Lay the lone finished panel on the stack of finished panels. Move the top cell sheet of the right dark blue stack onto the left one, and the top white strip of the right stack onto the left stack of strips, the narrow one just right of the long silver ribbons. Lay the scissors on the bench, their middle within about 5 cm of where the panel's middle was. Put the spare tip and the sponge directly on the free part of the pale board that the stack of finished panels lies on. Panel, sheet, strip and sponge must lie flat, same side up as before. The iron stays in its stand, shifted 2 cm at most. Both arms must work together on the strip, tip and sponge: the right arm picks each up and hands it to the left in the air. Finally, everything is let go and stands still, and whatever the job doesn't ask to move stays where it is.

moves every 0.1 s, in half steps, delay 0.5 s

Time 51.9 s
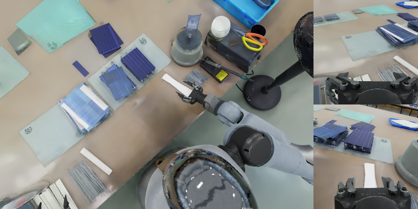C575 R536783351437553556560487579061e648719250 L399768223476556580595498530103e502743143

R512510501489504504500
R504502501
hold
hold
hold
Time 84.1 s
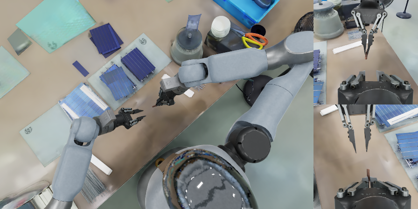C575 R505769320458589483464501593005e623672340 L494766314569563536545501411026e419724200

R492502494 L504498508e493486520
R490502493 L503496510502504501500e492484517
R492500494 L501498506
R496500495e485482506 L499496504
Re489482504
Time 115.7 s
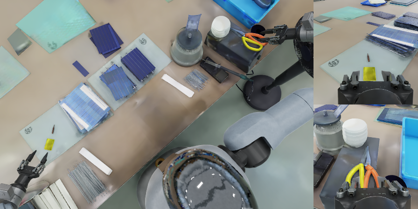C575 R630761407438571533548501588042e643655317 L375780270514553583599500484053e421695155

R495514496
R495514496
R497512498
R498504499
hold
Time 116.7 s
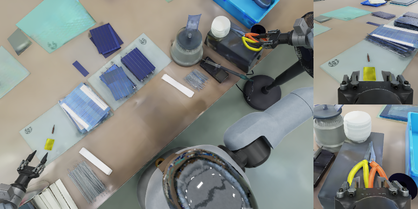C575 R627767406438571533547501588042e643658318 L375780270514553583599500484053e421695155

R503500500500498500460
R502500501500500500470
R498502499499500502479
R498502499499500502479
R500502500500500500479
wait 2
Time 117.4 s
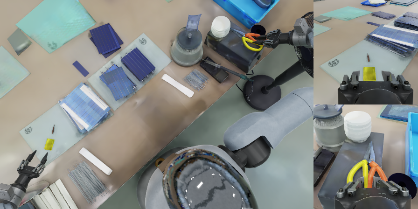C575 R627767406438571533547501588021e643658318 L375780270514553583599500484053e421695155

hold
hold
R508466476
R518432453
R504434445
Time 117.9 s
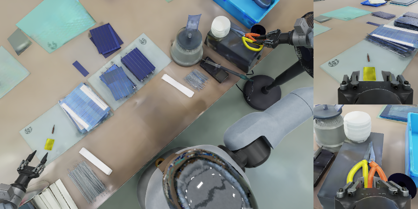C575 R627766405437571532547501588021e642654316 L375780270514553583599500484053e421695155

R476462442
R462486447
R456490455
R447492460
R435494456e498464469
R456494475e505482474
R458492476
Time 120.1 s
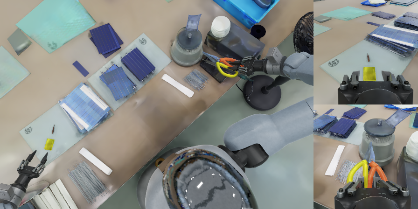C575 R588759365436571530543501590021e639628299 L375780270514553583599500484053e421695155

R461508476500494503490
R462508474499494502490
R454514471501492498490
R437516458500490500490
R460508473499494502490
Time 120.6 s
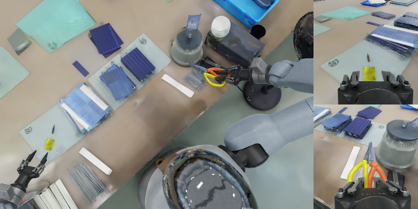C575 R572763354434571524535501593021e640629300 L375780270514553583599500484053e421695155

R459508474500494503490
R453514470502492501490
R438516456499488502490
R462508477500494500490
R462508477499494502490
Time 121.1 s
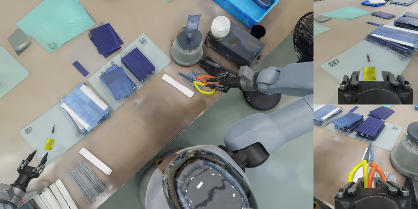C575 R562766347433571520530501595021e640633303 L375780270514553583599500484053e421695155

R451514468500492500490
R437516458499490502490e496534535
R462506474500494503490e495518524
R465510474500494500490
R453516470500492500490
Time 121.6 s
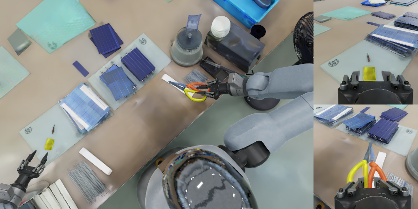C575 R551771339432571515523501597021e641639308 L375780270514553583599500484053e421695155

R435514456500490503490
R462508477
R464510475499494502490
R454520471500492500490
R442522461500492500490
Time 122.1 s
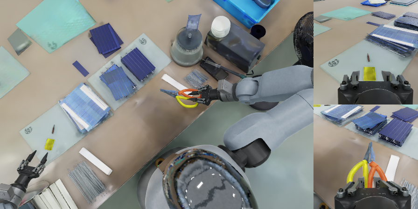C575 R540774331431571511517501599021e641646313 L375780270514553583599500484053e421695155

R443526462
R446528465500496503490
R452528467
R470522483
R481522488
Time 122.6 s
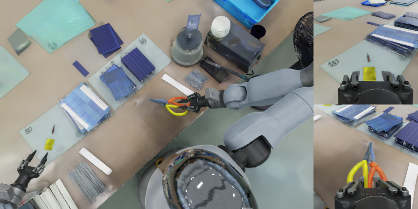C575 R529779323430572507510501599021e642659319 L375780270514553583599500484053e421695155

R486526492
R487526490
R489522494
R492518497
R494514498
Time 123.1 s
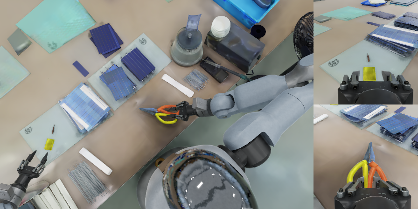C575 R518786316429570505508501600021e641676324 L375780270514553583599500484053e421695155

R496514499
R494514498
R494514498
R496510499
R502510501
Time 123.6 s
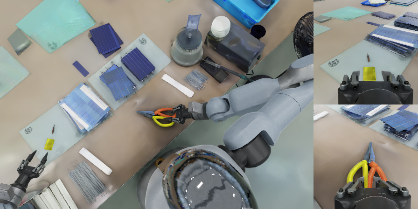C575 R515790313429570505508501600021e639684325 L375780270514553583599500484053e421695155

R508508503
R509508504
R509508504
R509508504
R509508504
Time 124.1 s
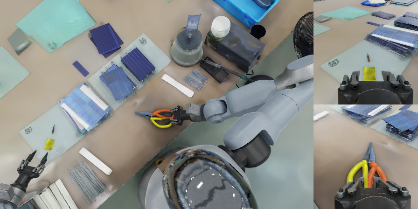C575 R513792312428570505508501600021e638687326 L375780270514553583599500484053e421695155

R508508503
R508508503
R508508503
R508508503
R508508503
R508508503
R508508503
R508508503500500497518
R508508503500500497518
R508506503500500497516
R497494500500500500505
R496494499
R494494501
R496496502
R509468504
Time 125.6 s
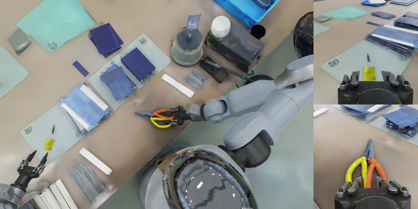C575 R514794313430571505508501600037e638687326 L375780270514553583599500484053e421695155

R522438507
R529428524
R530436537
R534444551
R534444551
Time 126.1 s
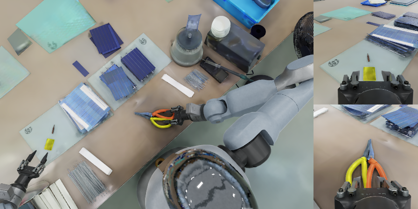C575 R515792313430572505508501600038e639683325 L375780270514553583599500484053e421695155

R522466531
R506488512
hold
hold
hold
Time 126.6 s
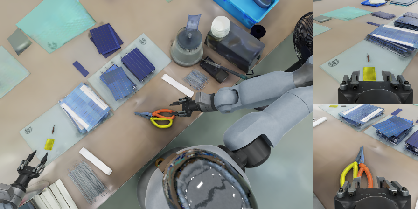C575 R524776322430571504508502600038e642664320 L375780270514553583599500484053e421695155

hold
hold
hold
hold
hold
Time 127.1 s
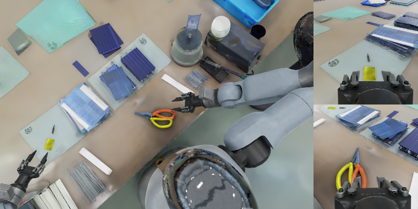C575 R525774323430571505508501600038e643659318 L375780270514553583599500484053e421695155

hold
hold
hold
hold
hold
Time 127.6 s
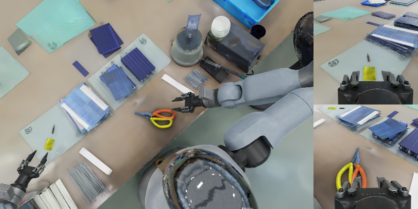C575 R525774323430571505508501600038e643659318 L375780270514553583599500484053e421695155

done
